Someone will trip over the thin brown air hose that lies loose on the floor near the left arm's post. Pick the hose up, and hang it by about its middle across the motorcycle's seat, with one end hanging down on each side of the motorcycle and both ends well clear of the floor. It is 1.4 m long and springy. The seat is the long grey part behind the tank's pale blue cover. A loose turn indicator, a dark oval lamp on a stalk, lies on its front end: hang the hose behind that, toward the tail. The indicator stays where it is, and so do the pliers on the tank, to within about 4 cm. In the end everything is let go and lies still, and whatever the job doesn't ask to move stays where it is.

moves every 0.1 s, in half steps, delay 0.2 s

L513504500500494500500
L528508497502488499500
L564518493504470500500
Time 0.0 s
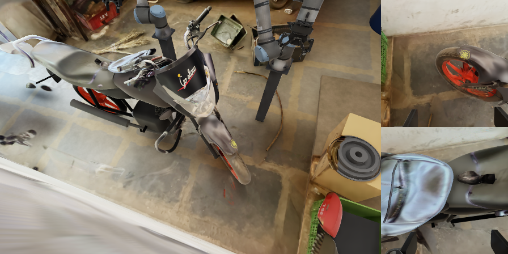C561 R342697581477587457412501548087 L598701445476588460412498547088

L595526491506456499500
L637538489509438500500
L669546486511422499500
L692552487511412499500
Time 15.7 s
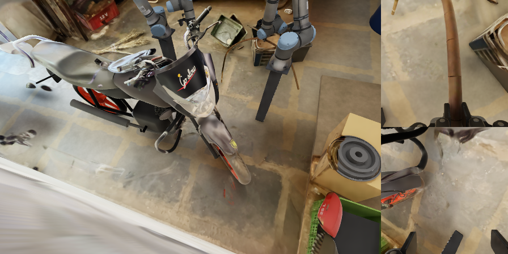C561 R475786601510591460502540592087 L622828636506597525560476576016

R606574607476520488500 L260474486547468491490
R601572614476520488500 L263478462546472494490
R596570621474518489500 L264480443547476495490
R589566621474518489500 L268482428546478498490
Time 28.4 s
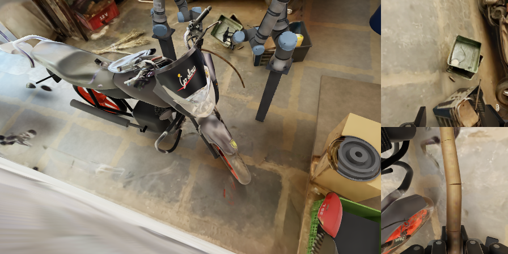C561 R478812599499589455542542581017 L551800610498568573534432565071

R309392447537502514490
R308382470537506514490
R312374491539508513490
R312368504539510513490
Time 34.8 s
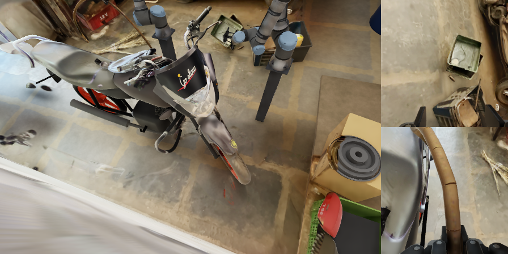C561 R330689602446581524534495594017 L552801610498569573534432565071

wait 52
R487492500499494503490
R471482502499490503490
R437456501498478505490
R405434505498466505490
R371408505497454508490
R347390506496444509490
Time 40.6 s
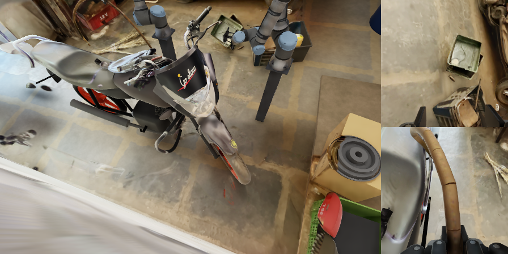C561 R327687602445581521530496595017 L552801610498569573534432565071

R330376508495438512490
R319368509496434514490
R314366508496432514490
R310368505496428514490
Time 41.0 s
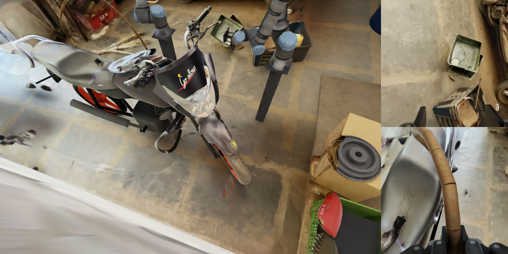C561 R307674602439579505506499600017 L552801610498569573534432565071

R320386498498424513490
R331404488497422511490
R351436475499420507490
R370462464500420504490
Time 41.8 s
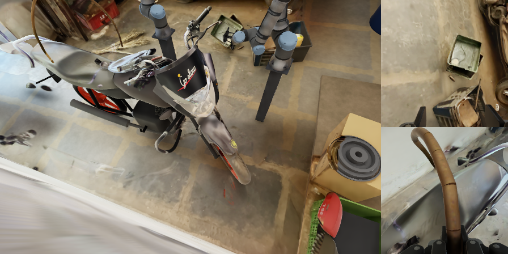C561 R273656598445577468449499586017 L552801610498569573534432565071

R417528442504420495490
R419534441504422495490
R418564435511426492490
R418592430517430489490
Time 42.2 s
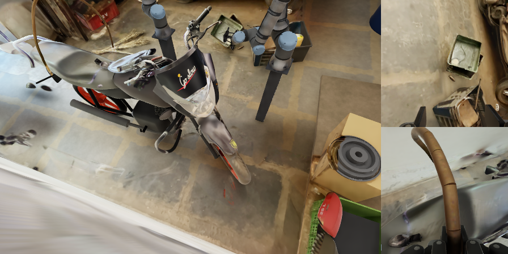C561 R262659591459578453424499565017 L552801610498569573534432565071

R426632428526446484490
R437664427532460483490
R447688429538476482490
R456704430543486482490
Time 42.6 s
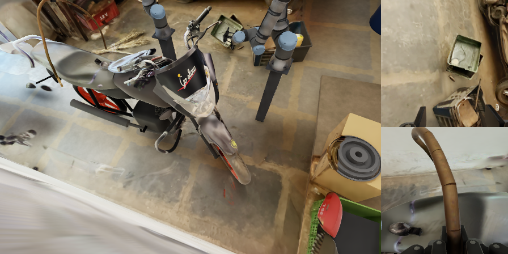C561 R253669582477583450409499541017 L552801610498569573534432565071

R460712433545494483490
R463714434547496482490
R465716435546498485490
R466716436546500485490
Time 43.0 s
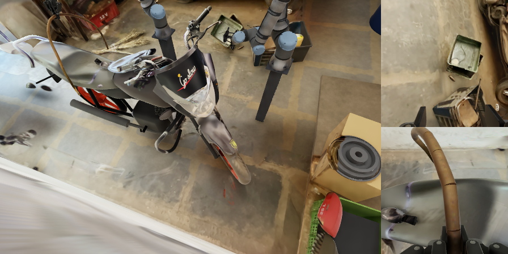C561 R247693574487592463406500533017 L552801610498569573534432565071

R470718443543500487490
R472720447540500486490
R478718458535500489490
R484716465528500490490
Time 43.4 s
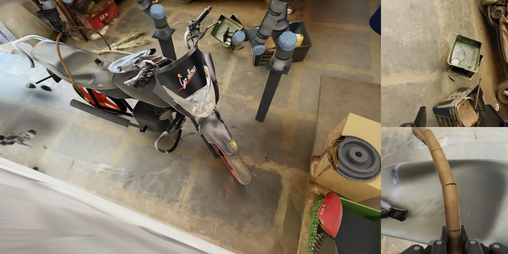C561 R243718567493598481406500533017 L552801610498569573534432565071

R489704474523500492490
R492692481517500493490
R495670487513500495490
R497652490512500496490
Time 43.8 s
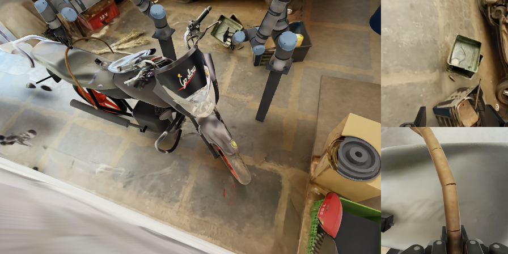C561 R240744562498600493406500533017 L552801610498569573534432565071

R496628493510500497490
R497608495508500498490
R498584496
R499564498
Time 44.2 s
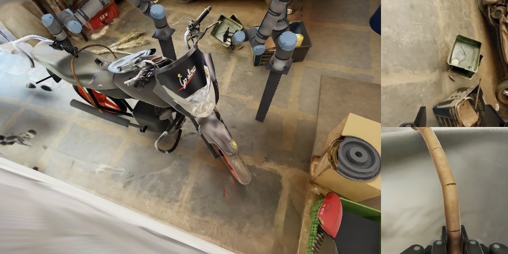C561 R240762561499600498406500533017 L552801610498569573534432565071

R499544498
R502528499
R502516499
R502510499
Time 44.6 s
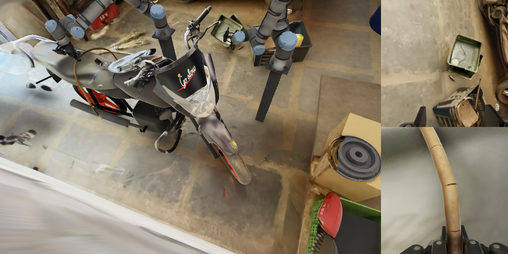C561 R239770560500600500406500533017 L552801610498569573534432565071

R500506500
R500504500
hold
hold
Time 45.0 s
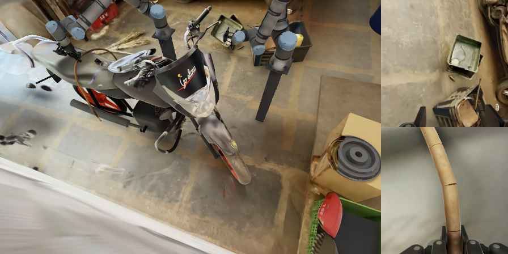C561 R239772560500600500406500533017 L552801610498569573534432565071

hold
hold
hold
hold
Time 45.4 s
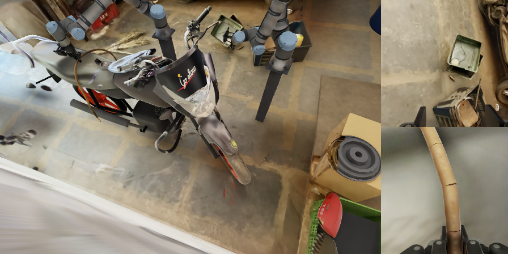C561 R239772560500600500406500533017 L552801610498569573534432565071

hold
hold
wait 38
R500500500500500500540
R500500500500500500540
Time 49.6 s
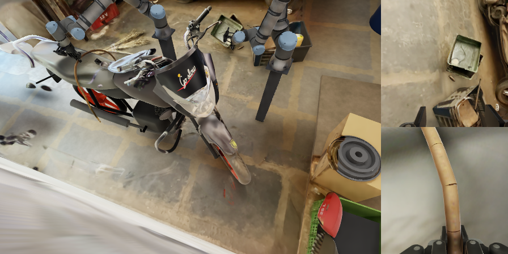C561 R239772560500600500406500533017 L552801610498569573534432565071

R500496500500500500540
R501492502500500500540
R501482502500500500540
R501474502500500500537
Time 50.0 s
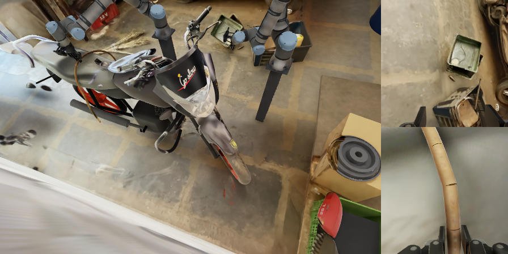C561 R239772560500600500406500533030 L552801610498569573534432565071

R501458502500500500522
R502448504500500500517
R503434505500500500513
R504422507
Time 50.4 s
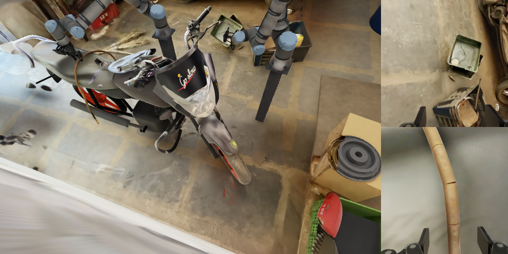C561 R240769560500600500406500533065 L552801610498569573534432565071

R504408512
R506396515
R509384522
R514374527
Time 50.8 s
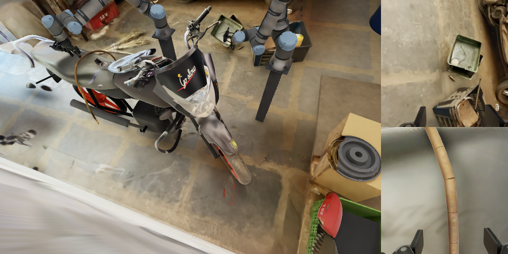C561 R240760561500600500406500533074 L552801610498569573534432565071

R513388525
R512404523
R508434516
R506458511
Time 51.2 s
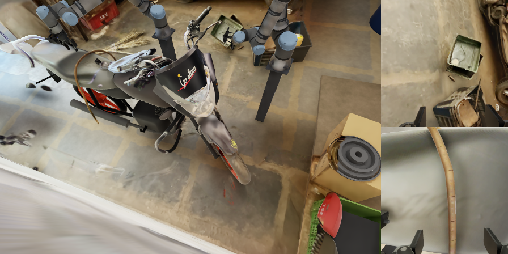C561 R241746564500600500406500533074 L552801610498569573534432565071

R503478505
R500488504
R499496503
hold
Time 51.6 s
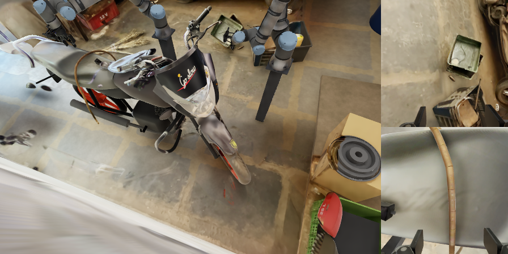C561 R242740565500600500406500533074 L552801610498569573534432565071

hold
R499504498
R499504498
R499504498
R499504498
R500504500
R502504499
R502504499
hold
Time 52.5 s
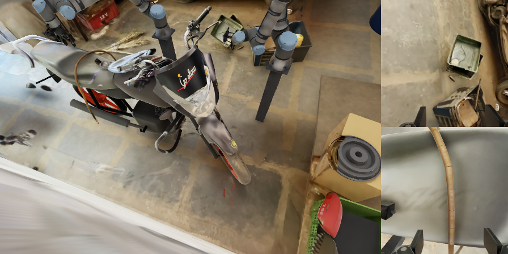C561 R242739566500600500406500533074 L552801610498569573534432565071

hold
hold
hold
hold
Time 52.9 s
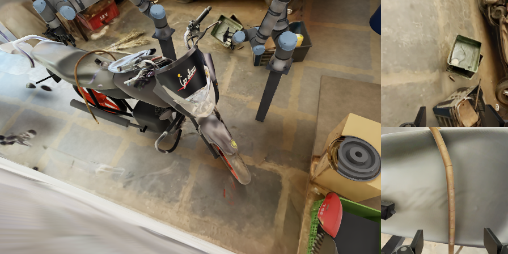C561 R242740566500600500406500533074 L552801610498569573534432565071

hold
hold
hold
hold
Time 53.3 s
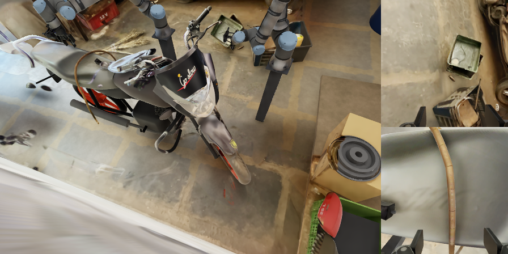C561 R242740566500600500406500533074 L552801610498569573534432565071

hold
hold
hold
hold
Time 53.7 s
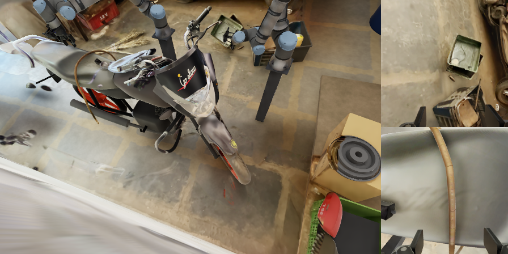C561 R242740566500600500406500533074 L552801610498569573534432565071

hold
hold
hold
hold
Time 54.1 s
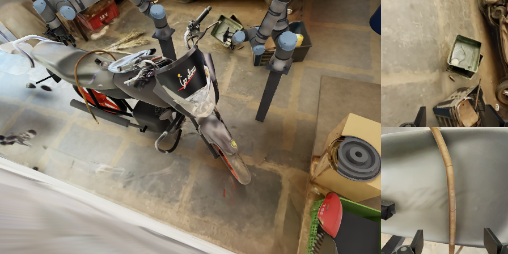C561 R242740566500600500406500533074 L552801610498569573534432565071

done
